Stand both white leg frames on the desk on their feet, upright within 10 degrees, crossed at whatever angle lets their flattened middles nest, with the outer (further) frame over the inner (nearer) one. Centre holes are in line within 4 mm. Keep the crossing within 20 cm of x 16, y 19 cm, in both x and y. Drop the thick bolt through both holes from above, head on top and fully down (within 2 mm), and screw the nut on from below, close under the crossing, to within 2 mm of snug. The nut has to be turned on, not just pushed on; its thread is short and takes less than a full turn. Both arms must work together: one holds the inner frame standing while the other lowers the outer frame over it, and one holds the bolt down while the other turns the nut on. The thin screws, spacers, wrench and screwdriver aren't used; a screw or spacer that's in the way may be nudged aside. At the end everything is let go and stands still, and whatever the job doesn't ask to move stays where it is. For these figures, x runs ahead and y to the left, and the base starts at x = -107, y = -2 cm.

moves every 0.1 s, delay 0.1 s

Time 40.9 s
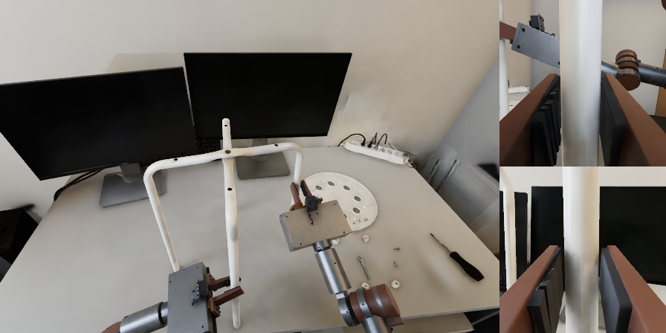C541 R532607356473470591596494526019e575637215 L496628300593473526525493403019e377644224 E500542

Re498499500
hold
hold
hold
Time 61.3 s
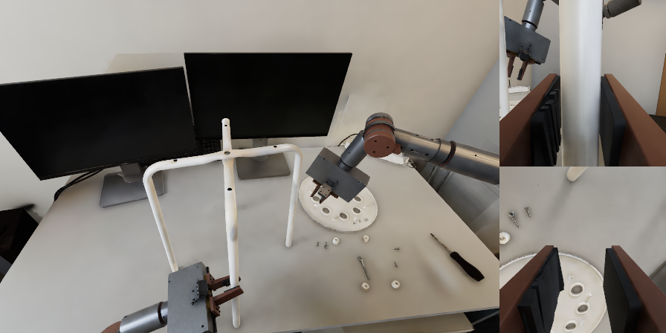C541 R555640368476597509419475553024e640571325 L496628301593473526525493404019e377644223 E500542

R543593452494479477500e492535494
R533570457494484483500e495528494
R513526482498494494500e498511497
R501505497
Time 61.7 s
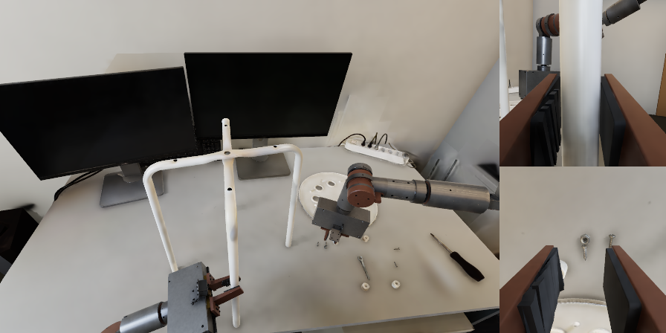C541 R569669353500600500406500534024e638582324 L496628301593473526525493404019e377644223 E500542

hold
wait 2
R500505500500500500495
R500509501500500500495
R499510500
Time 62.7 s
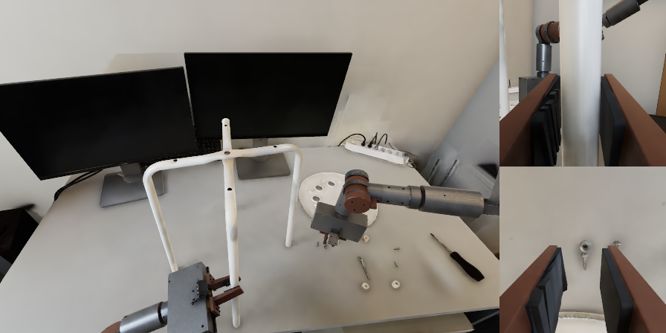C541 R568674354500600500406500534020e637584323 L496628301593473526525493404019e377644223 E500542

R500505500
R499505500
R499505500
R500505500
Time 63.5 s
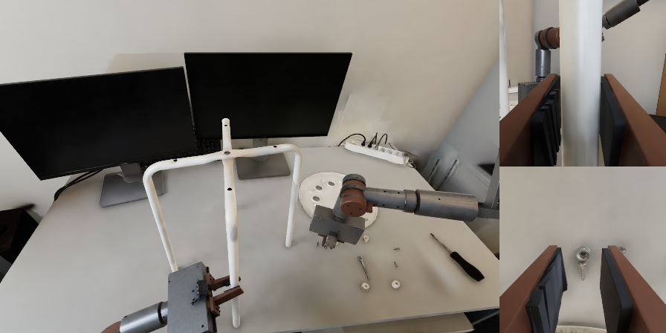C541 R568678354500600500406500534020e636586323 L496628301593473526525493404019e377644223 E500542

R500503501
R499503500
R499503500
R500503500
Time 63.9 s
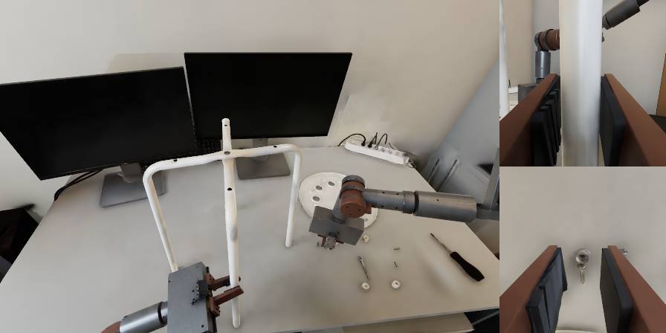C541 R568680354500600500406500534020e635587322 L496628301593473526525493404019e377644223 E500542

R500502500
R500502500
R500503500
R500503500
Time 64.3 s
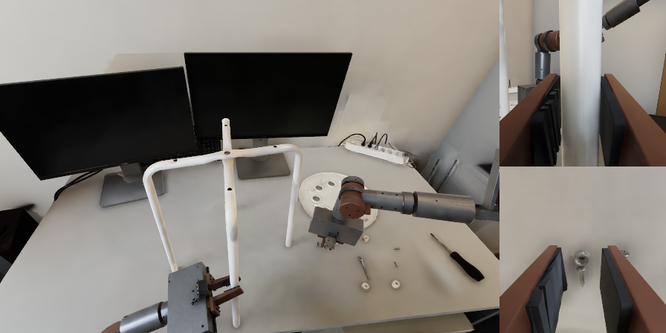C541 R568681354500600500406500534020e635588322 L496628301593473526525493404019e377644223 E500542

R500503500
R499502500
hold
hold
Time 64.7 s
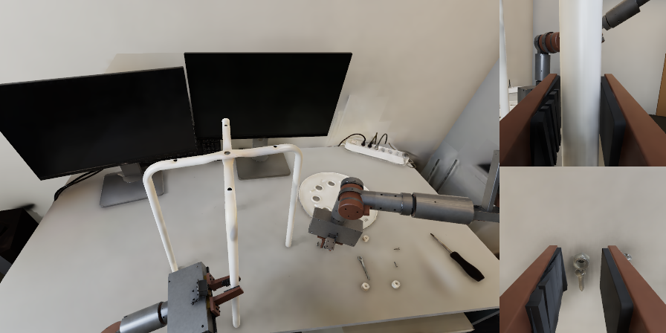C541 R568682354500600500406500534020e635588322 L496628301593473526525493404019e377644223 E500542

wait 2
R500501499
R501501498
R501501498
hold
R500502499
R500503500
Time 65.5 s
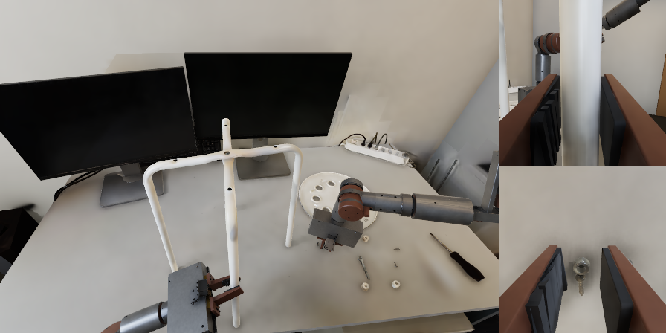C541 R568682354500600500406500534020e635588322 L496628301593473526525493404019e377644223 E500542

R500503500
R500502500
R500502500
R500502500
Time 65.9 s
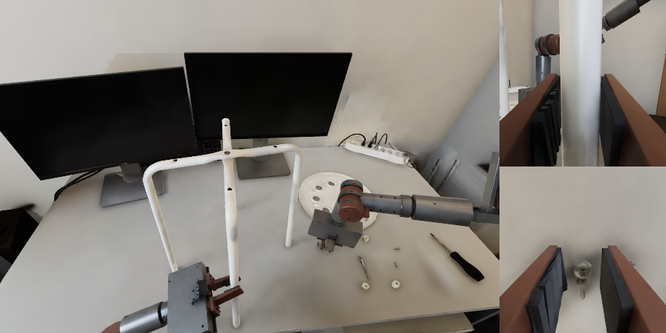C541 R568683354500600500406500534020e635589322 L496628301593473526525493404019e377644223 E500542

R500502500
R500503499
R500503499
R500500500
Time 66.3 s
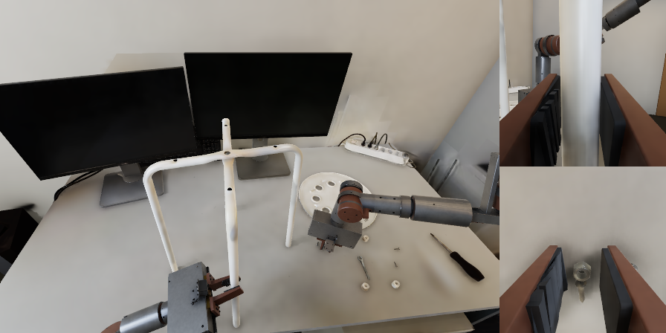C541 R568684354500600500406500534020e635589322 L496628301593473526525493404019e377644223 E500542

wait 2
R500499500
R500498499
hold
R501499500
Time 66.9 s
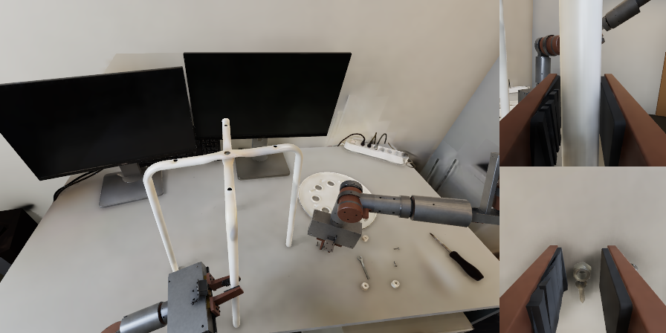C541 R568684354499600500406499534020e634589322 L496628301593473526526493404019e377644223 E500542

hold
R500500500500500500495
R500500500500500500495
R500500500500500500495
R500500500500500500495
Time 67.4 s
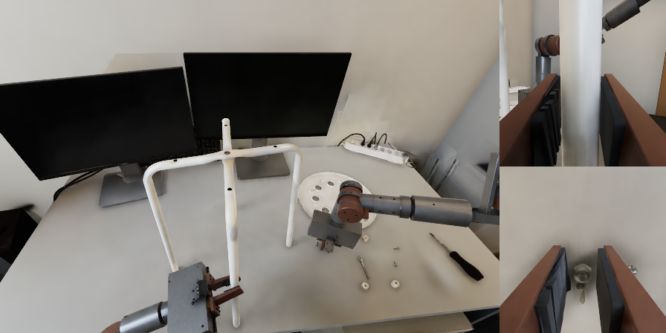C541 R567684354499600500406500534015e634589322 L496628301593473526526493404019e377644223 E500542

R500500500500500500495
R500500500500500500495
R500500500500500500495
R500500500500500500495
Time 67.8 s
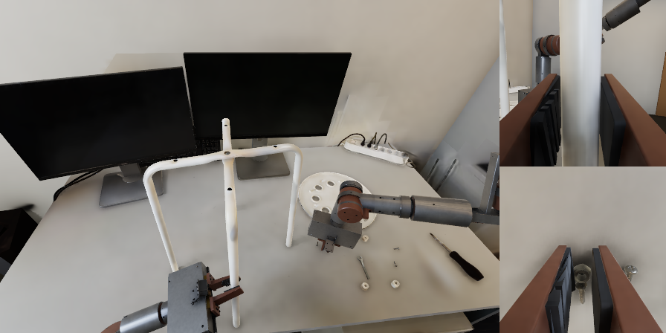C541 R567684354499600500406500534010e634589322 L496628301593473526526493404019e377644223 E500542

R500500500500500500495
R500492500500500500508
R500485500
R500472501
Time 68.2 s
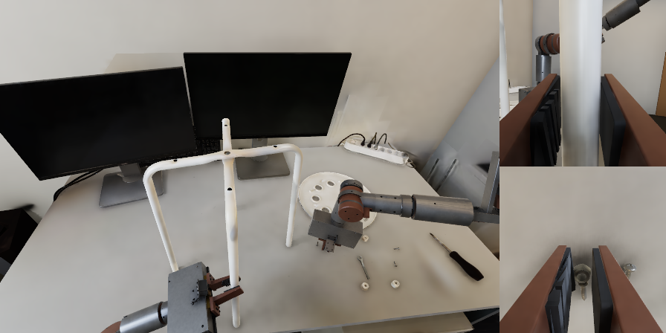C541 R568682353500600500406500534010e635588322 L496628301593473526526493404019e377644223 E500542

R500462501
R500475502
R500493502
hold
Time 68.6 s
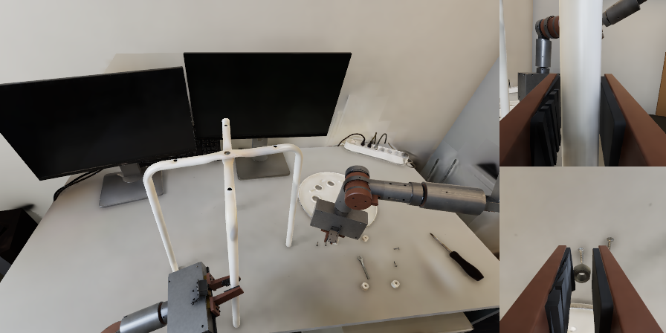C541 R567671354499600500406499533011e637583323 L496628301593473526526493404019e377644223 E500542

hold
R499501498499500501500e500501499
R497502491496498502500e502505498
R494504482493497504500e503509495
R490505474490496508500e506513493
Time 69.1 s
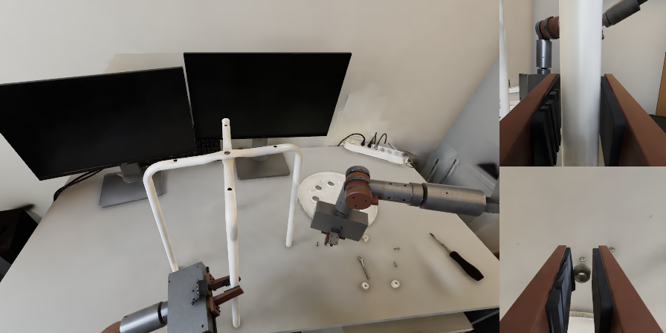C541 R567671351497600496405499532011e638584323 L496628301593473526525493404019e377644223 E500542

R488503468487494510500e508517490
R485500463485493513500e508520488
R483497461484492516500e510521485
R483492460484491519500e512522483
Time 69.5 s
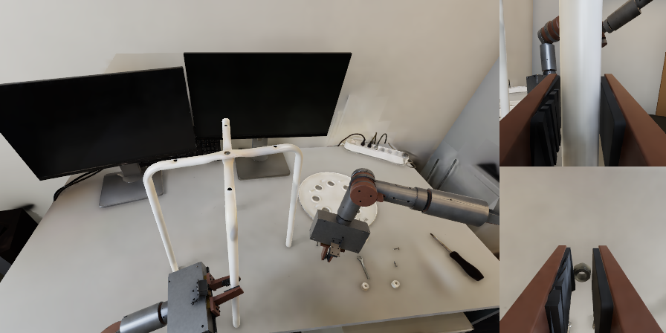C541 R561672336482595475404488523011e641591318 L496628301593473526525493404019e377644223 E500542

R482485461485491523500e514523480
R483478465487492525500e515523478
R485472469489493527500e515522477
R489468475492493529500e515520476
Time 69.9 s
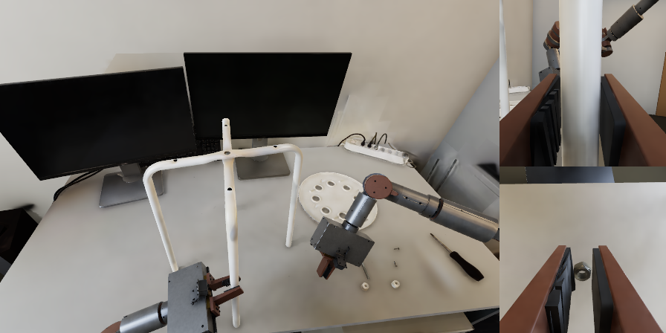C541 R553663320456576452411458515011e646601310 L496628301593473526525493404019e377644223 E500542

R493463481494494531500e516518475
R497461487497496530500e515516476
R502457491499498531500e516514475
R506457495502500530500e516512475
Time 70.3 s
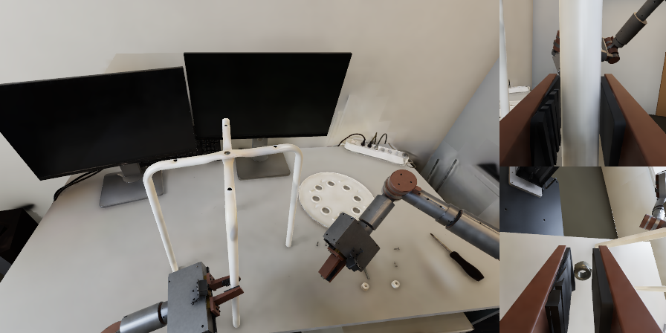C541 R550646313432544442439422512011e653608300 L496628301593473526525493404019e377644223 E500542

R511459499504501528500e515510476
R514461501505501526500e514507479
R516463502506502523500e513505481
R516467502507503520500e512504482
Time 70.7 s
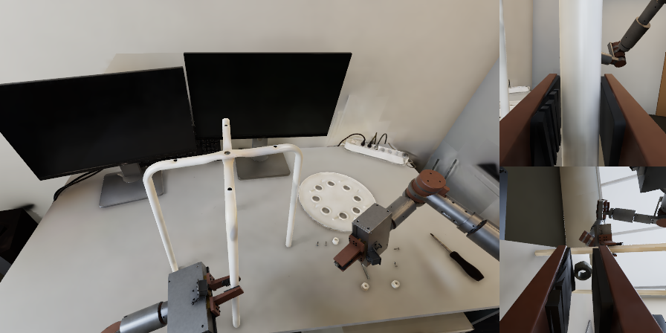C541 R554627312418516444477403506010e659612291 L496628301593473526525493404019e377644223 E500542

R515473502507503517500e510503484
R513479502505503514500e508502488
R510484501504502510500e506501491
R506492500502501505500e503500495
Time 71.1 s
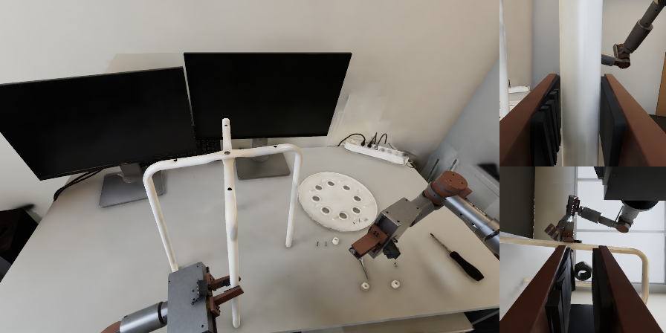C541 R560616314414500449501400498010e663613285 L496628301593473526525493404019e377644223 E500542

R502497500e502500498
hold
hold
hold
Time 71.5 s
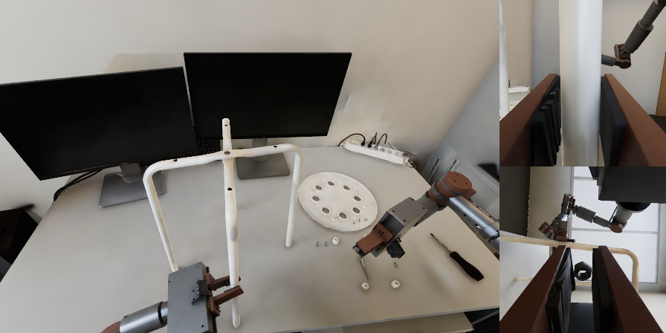C541 R561614313414498449504400497010e664613284 L496628301593473526525493404019e377644223 E500542

hold
R499500498500500501500e499501499
R496497493500499505500e497506496
R492493486501499511500e493512492
R488490480501499517500e489518487
R487487475500499521500e485522482
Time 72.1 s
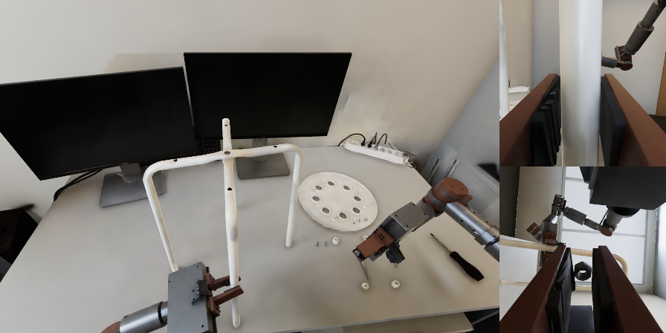C541 R559612309415489448516401495010e662617281 L496628301593473526525493404019e377644223 E500542

R488482473500501525500e483526477
R490479473500504528500e480527471
R493475474499507531500e478528466
R497472476498511534500e475528461
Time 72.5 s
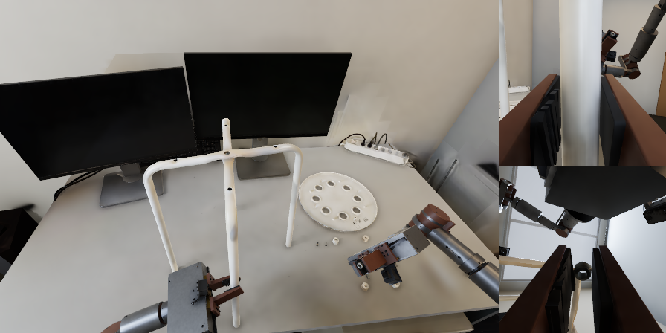C541 R554603298424456451554416493010e654627270 L496628301593473526525493404019e377644223 E500542

R502472481497515534500e474526457
R507473486495518533500e471523454
R513475491493521532500e471519451
R518478495492524530500e470515449
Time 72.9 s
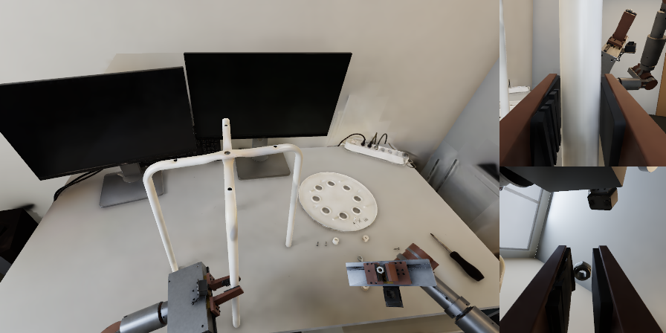C541 R556591291447420471585452477010e643638252 L496628301593473526525493404019e377644223 E500542

R523482499490526528500e471511450
R526488502489527525500e472506451
R527493502488528521500e472503453
R527497503487527518500e474499456
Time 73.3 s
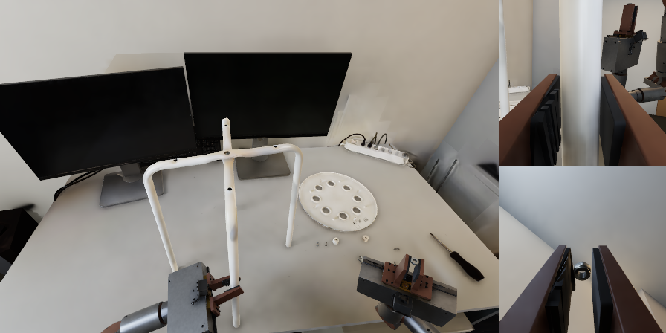C541 R567584291477403499582481446010e631642232 L496628301593473526525493404019e377644224 E500542

R526501503488524516500e476497462
R523503502489521512500e479496469
R519504501490517509500e484495474
R515504501492513507500e488496481
